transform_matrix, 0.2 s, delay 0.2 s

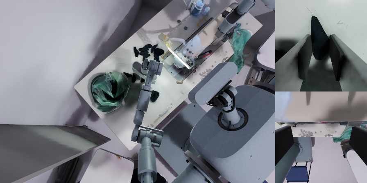R 313 -418 313, 0 -1 -100, -2 -100 1, 88. L 451 -2 12, -1 0 -100, -98 -20 1, 26. Camera 257 237 1312, 12 -12 -99, -69 -73 0
right matrix: 1.000 -0.020 -0.002 0.313 -0.020 -1.000 -0.010 -0.418 -0.001 0.010 -1.000 0.313; gripper: 0.088
left matrix: 0.201 -0.980 -0.007 0.451 -0.980 -0.201 0.002 -0.002 -0.004 0.006 -1.000 0.012; gripper: 0.026

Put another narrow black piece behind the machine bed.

right matrix: 1.000 -0.019 0.000 0.313 -0.019 -1.000 -0.011 -0.418 0.000 0.011 -1.000 0.313
left matrix: 0.194 -0.981 -0.003 0.451 -0.981 -0.194 -0.001 -0.004 0.000 0.004 -1.000 0.027; gripper: 0.022
